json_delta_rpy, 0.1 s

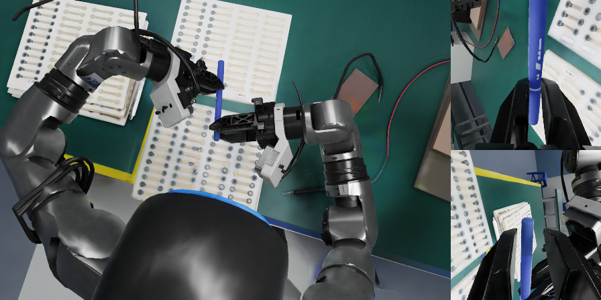R 210 48 157, -31 91 -29, 16 35 92, 22. L 284 75 136, 13 -75 -65, -34 58 -74, 9. Camera 100 5 688, 16 5 -99, 28 -96 0

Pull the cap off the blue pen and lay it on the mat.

{"left": {"grip": 0.00}}
